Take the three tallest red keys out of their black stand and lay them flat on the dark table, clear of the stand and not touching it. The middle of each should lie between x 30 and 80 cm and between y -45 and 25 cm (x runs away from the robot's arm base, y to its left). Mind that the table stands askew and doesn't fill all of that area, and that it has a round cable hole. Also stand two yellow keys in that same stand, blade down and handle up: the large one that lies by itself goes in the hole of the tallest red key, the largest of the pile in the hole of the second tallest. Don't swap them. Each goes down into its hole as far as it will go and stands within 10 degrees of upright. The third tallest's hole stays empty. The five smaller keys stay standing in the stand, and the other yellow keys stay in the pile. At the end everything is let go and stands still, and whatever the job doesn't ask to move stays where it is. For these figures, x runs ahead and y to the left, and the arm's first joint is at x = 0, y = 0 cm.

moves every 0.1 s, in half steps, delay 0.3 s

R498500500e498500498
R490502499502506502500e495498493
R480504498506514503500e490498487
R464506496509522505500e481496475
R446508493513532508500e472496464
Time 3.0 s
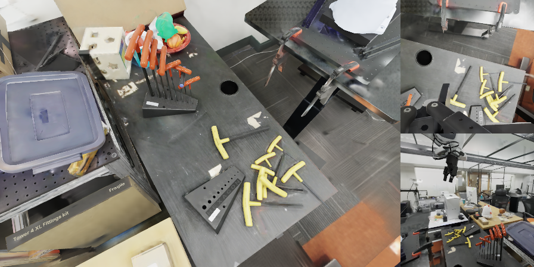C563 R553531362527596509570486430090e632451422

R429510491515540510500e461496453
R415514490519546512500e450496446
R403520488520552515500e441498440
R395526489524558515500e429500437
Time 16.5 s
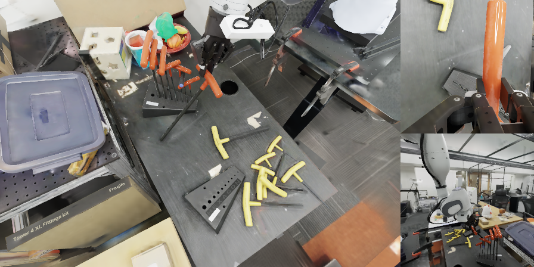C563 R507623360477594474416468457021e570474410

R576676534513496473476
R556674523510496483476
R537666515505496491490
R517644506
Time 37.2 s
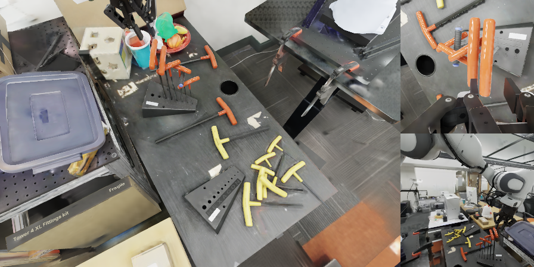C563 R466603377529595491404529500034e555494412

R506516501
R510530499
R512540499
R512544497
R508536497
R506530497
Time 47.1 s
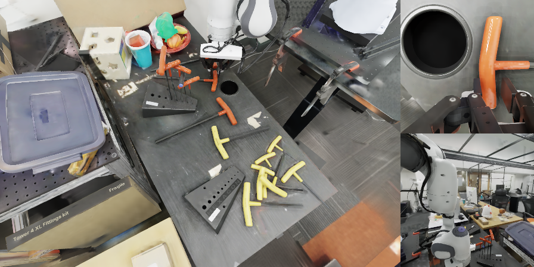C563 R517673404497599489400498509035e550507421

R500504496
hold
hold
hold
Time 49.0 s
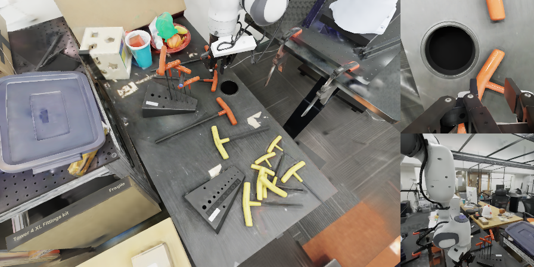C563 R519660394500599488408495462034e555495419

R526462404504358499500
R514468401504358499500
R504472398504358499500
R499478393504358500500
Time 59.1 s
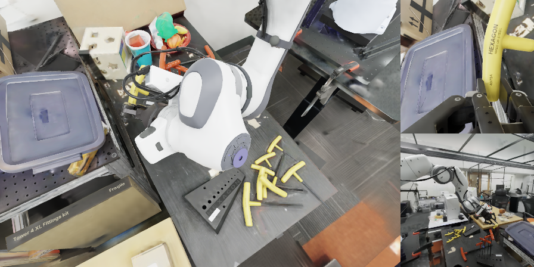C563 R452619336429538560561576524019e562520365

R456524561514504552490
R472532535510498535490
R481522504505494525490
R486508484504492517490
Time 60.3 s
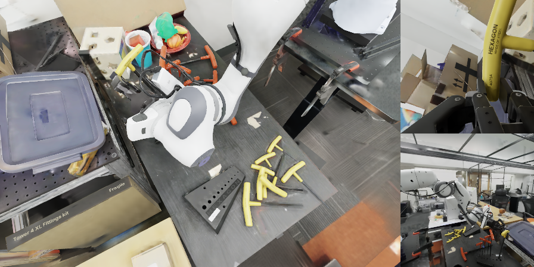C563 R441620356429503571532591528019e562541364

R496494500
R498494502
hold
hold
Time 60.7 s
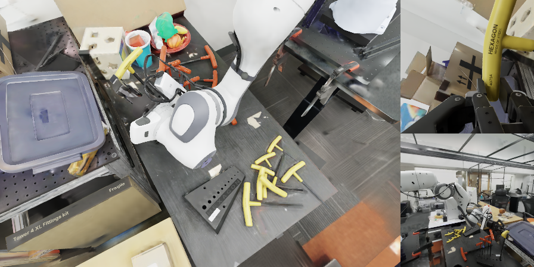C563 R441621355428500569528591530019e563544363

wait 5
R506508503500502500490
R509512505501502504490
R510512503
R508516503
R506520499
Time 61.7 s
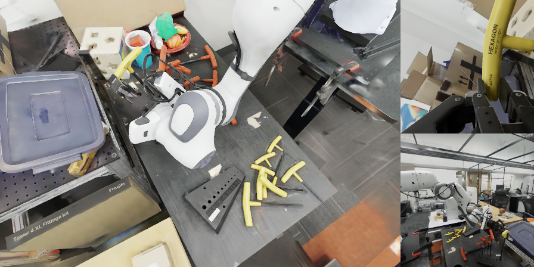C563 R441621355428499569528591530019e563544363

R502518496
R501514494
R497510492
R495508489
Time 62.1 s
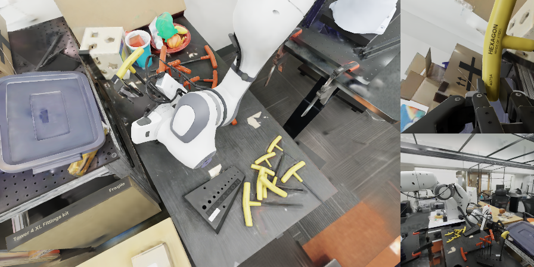C563 R442623356428499570529591531019e563545363

R493510489
R493510489
R493512489
R491514489
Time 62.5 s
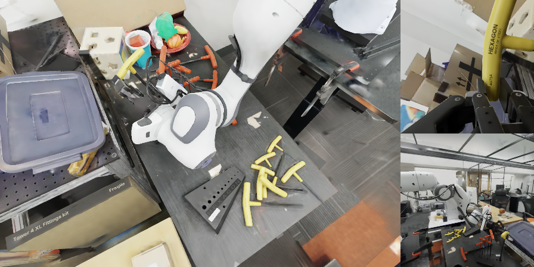C563 R441623356428499570528591531019e563546363

R493514489
R495514491
R497514494
R497514494
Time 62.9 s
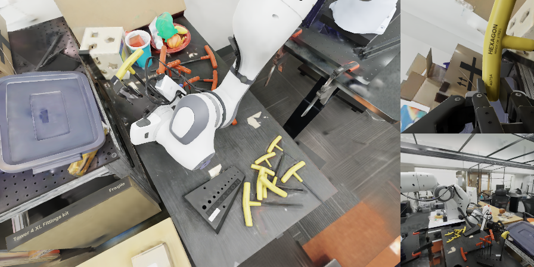C563 R441622355428498570527591530019e563547364

R499514494
R499514496
R499512496
R498512498
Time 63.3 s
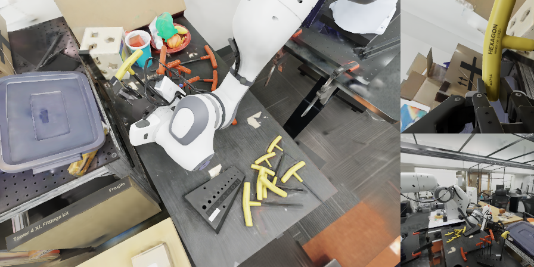C563 R440623355428498570527591531019e564549364

R500510500
R500508502
R501508504
R501508504
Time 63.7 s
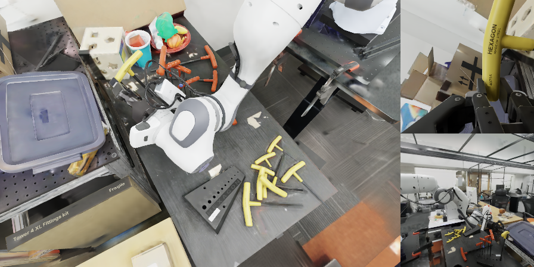C563 R440623354428497570526591532019e564552364

R501508504
R501508504
R501508504
R501508504
R501508504
R501508504
R501504504
R501502504
R501498504
R502496502
R502496502
R502494502
R502496502
R502496502
R502496502
R502498502
R502500502
R502502502
hold
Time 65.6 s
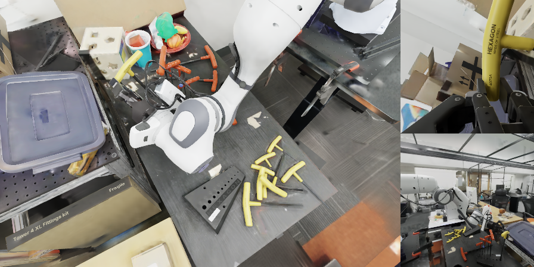C563 R440623354428496570526591531019e565552364

hold
hold
hold
hold
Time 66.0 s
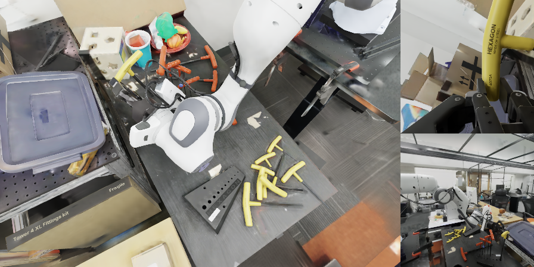C563 R440623354428497570526592531019e564551364

hold
hold
hold
hold
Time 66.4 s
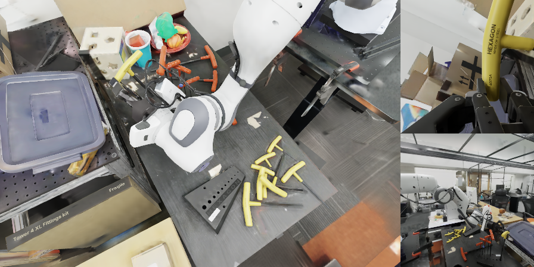C563 R440623354428497569526592531019e564551364

hold
R500502500
R498502500
R496502498
R496502498
R494502497
R493502495
R493504495
R493506495
R493508493
R493510493
R493512493
R493512493
R495512493
R495512493
R495512493
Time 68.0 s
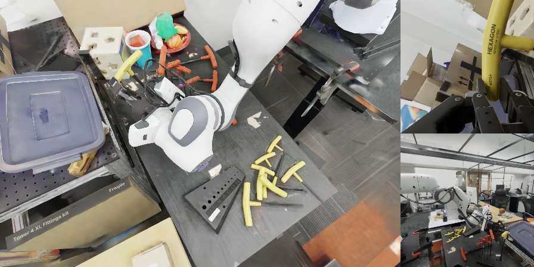C563 R440623355429498570526592530019e564550364

R495512493
R495512493
R495512493
R495512493
R495512493
R495512493
R495512493
R495512493
R495512493
R495512493
R501504494
R505494495502496502490
R506490499
R508484501500496504490
R511482505497496506490
R513480508495498507490
R513480510493498509490
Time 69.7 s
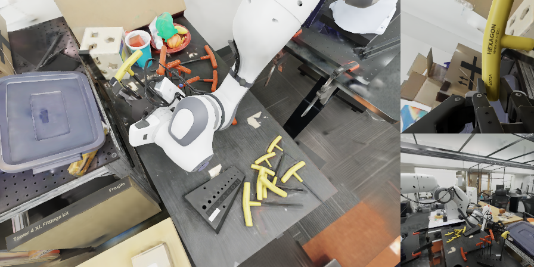C563 R440623355428498570526592529019e564549364

R513480510493498509490
R511482507495498507490
R508484503
R504488500
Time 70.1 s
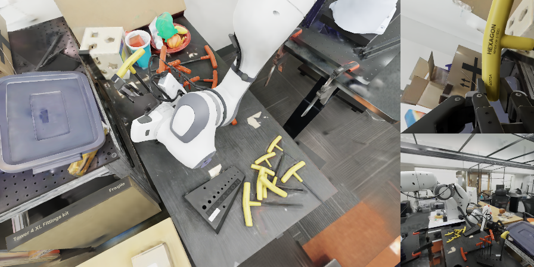C563 R442622357428499570523594525019e563544363

R500490496
R500490496
R499492494
R499492494
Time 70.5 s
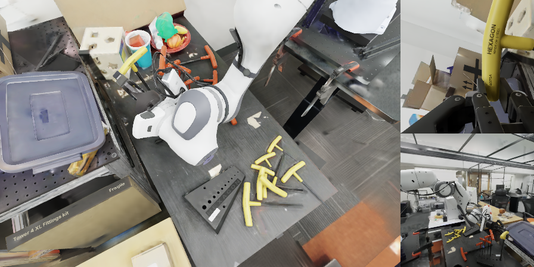C563 R443621358428499570520595522019e563540363

R499492494
R499492494
R497492496
R497492496
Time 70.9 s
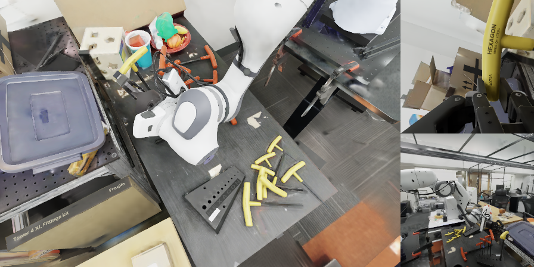C563 R443621358428499570521595523019e563540363

R497492496
R496492498
R496492498
R494492497
R493494495
R491494495
R489496495
R489496495
R487496494
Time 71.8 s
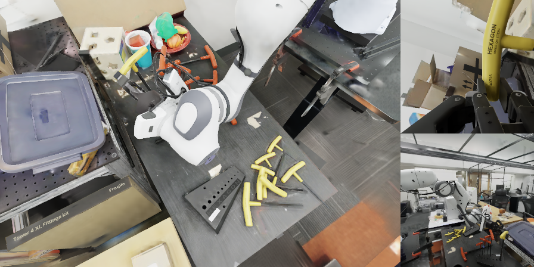C563 R443621358428499569521595523019e563540363

R487496494
R487496494
R487496494
R487496494
R489496495
R490496497
R492498499
R496498501
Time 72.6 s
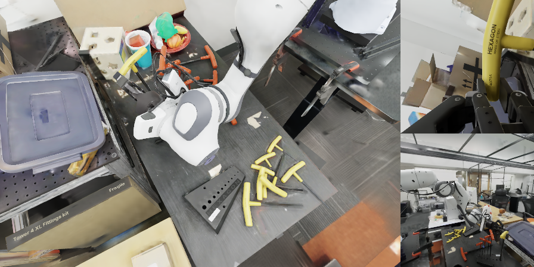C563 R443621357428499569521595524019e563541363

R498498502
R498496502
R500496502
R500496502
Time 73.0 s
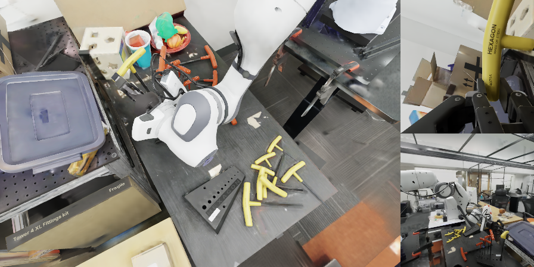C563 R442621356428498569521595524019e563542363

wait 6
R502500502
R502504502
R502508502
R502510502
R500514500
R500514500
R502514500
R502512500
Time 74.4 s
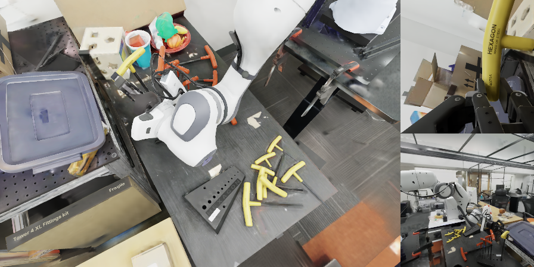C563 R442621357428498569520595524019e563543363

R502510500
R502508500
R502506500
R502504500
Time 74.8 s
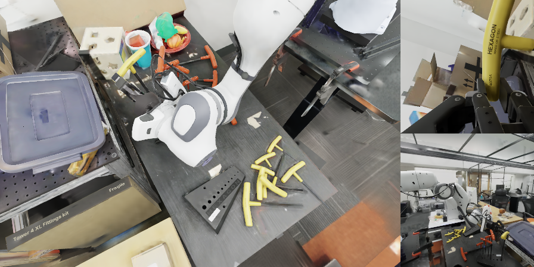C563 R442622357428497569520595524019e563544363

hold
hold
hold
hold
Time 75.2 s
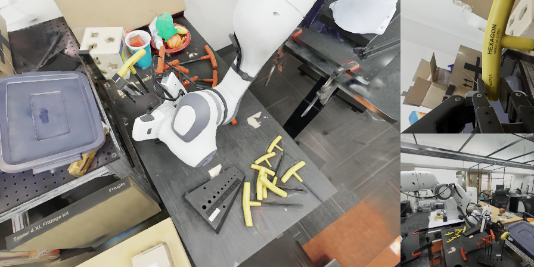C563 R442622357428497569520595524019e563544363

R505498505494500503490
R509496511491500507490
R516494520487500510490
R521492529483498510490
R524488531481498510490
R528488534481498510490
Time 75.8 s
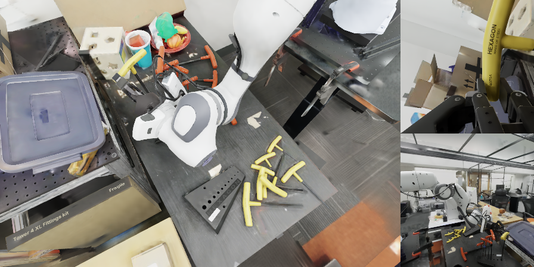C563 R442622358428497569517596522019e563543363

R526492531481498508490
R527496529483496506490
R521504525488496503490
R518510518492496499490
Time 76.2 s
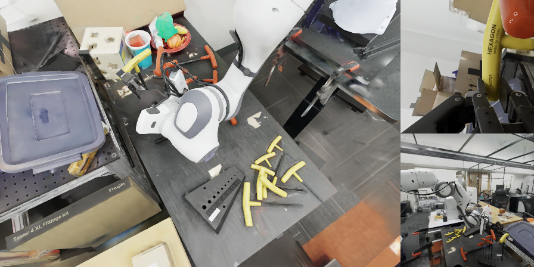C563 R445622362429497570509599514019e562540363

R513508512494496497490
R509510507497496496490
R507512507497496494490
R505516507499496494490
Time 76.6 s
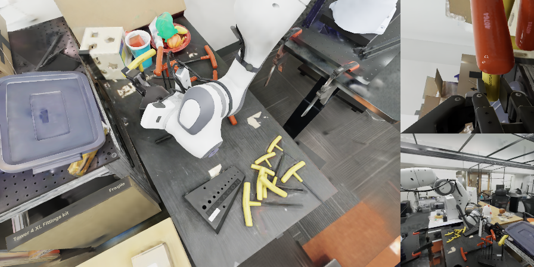C563 R447624364429497570506599510019e562537363

R505520505499496494490
R505524505499498494490
R505522505499498494490
R503520504499498494490
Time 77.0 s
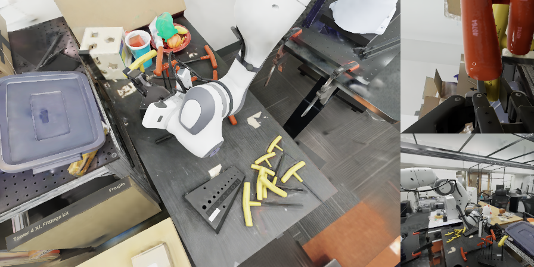C563 R447624365428498570505599509019e562537364

R502516502499498494490
R502514502
R502512502
R502512502
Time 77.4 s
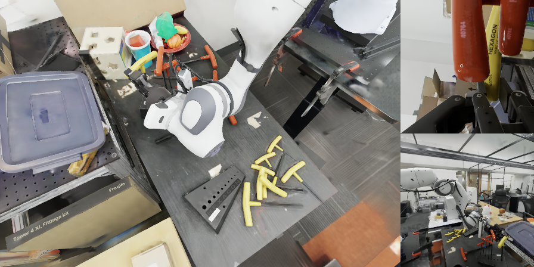C563 R448626365428498570506599509019e562538364

R502510502
R502506502
R502504500
R502504500
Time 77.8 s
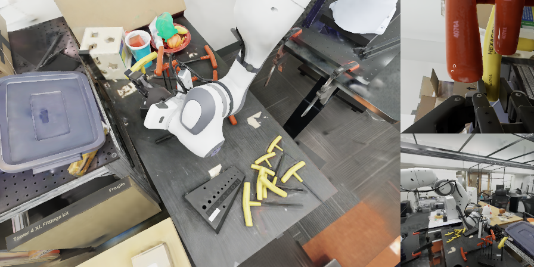C563 R447627365428499569507599509019e562538364

R502504500
R504504500
R504504502
R506504501
R506504501
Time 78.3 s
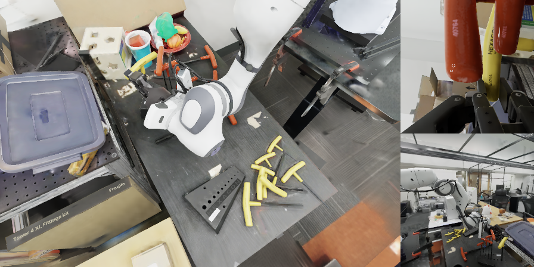C563 R447627365428499569507599509019e562538364

R506504501
R506504501
R504504500
R504504500
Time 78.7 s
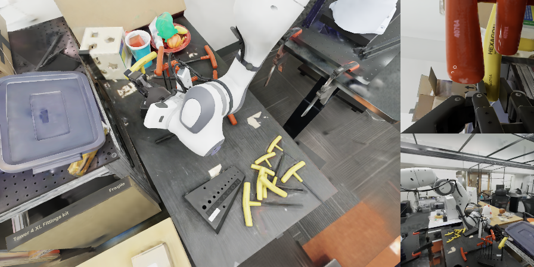C563 R447627365428500569508599509019e562537364

R504504500
R504502500500500500514
R504502500500500500514
R504500500500500500514
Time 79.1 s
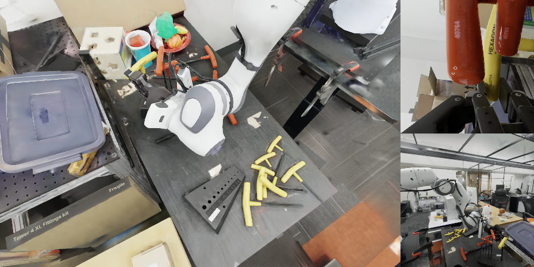C563 R447627365427500569508599509019e562537364

R500492500498500502507
R512486481
R528486465
R561488431496500500500
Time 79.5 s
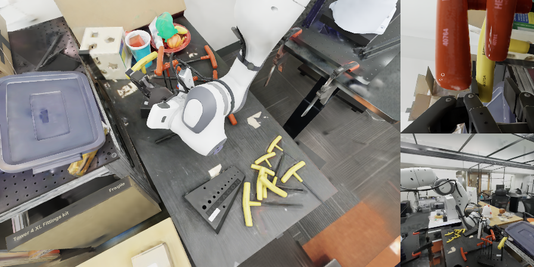C563 R448629366427501569510599509034e562537364

R590490404494500497500
R613498383490496483500
R622502372488492470500
R619498369485488458500
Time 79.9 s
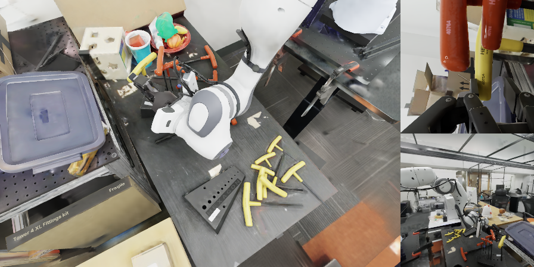C563 R453630360426503567512599509033e563535361

R613496371482484447500
R606494374479482443500
R604494378479482441500
R603498380479482439500
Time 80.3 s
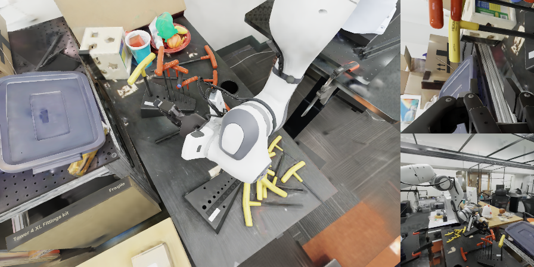C563 R473636339425520563528596503033e568528356

R601504379479482437500
R600510377479482437500
R596512377479482439500
R594514374479482439500
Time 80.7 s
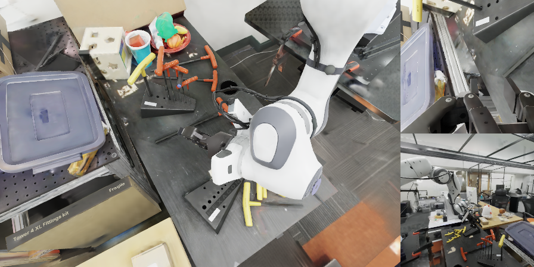C563 R492639318430551551558582497033e570516356

R592518374479480439500
R590520370479482439500
R587524366479482439500
R583532361477482439500
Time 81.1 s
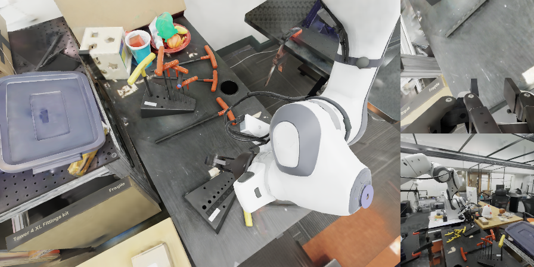C563 R515644295450579535584554498033e569512358

R582540357478484437500
R561542379480488447500
R541540396483492456500
R508534434489496472500
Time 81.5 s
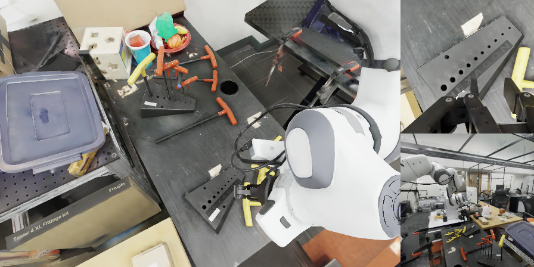C563 R532645278472593523596528504033e568514359

R484526464494500485500
R468518484499504494500
R463510491
R463506493
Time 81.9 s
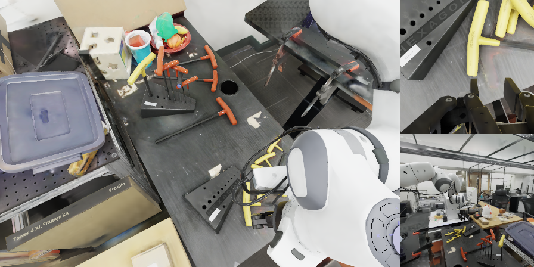C563 R544649264491599514599507509033e568523357

R464504496
R468502498
R474500499
R480496498
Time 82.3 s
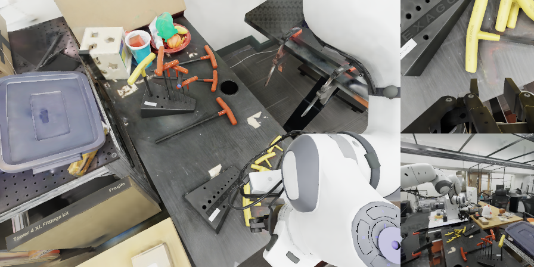C563 R544650263494599513599505509033e567526357

R488494497
R496494498
R500496498
hold
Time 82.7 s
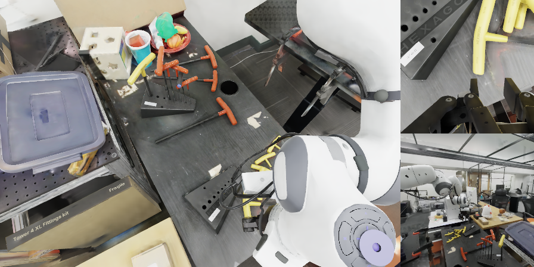C563 R540651263494599513600505507033e567529357

hold
hold
R498498504
R498498504
